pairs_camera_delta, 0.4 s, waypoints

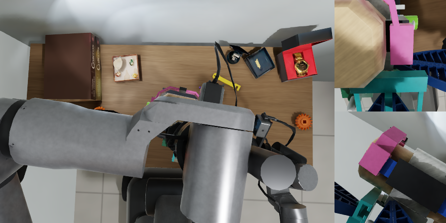R 83 47 569, -86 -46 -20, 6 -49 87, 0. L 59 64 529, 1 1 100, 98 22 -1, 7. Camera 858, -4 -6 -100

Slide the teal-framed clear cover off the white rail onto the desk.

R: position x=+0 y=+1 z=+0 | L: position x=+8 y=+2 z=+0 rotation rx=-0.1 ry=+0.5 rz=+0.1 grip=-7
